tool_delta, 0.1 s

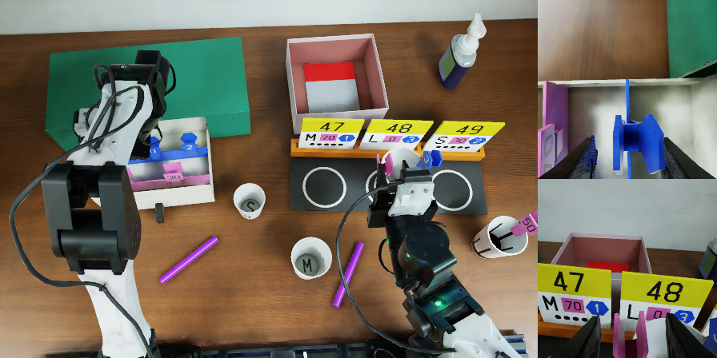R 217 703 284, -4 17 99, 100 -8 5, 37. L -286 810 371, -50 87 -4, -10 -1 99, 37. Camera 897, 1 93 36, 100 -1 0

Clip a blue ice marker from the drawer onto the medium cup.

R500500500500500500501 L501505504500500499499
